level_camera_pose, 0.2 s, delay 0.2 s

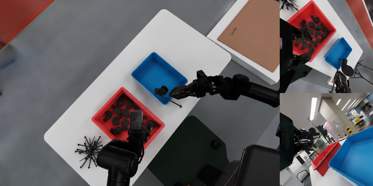R 146 870 196, -97 8 -21, 20 76 -61, 3. L -3 914 62, 12 89 45, 99 -11 -6, 48. Camera 1098, -2 97 23, 100 2 0
R536718299403508479520576439003 L499728265512589545599489494048

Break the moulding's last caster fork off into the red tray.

R536718299402508479519576438000 L505716274537560571593481468047
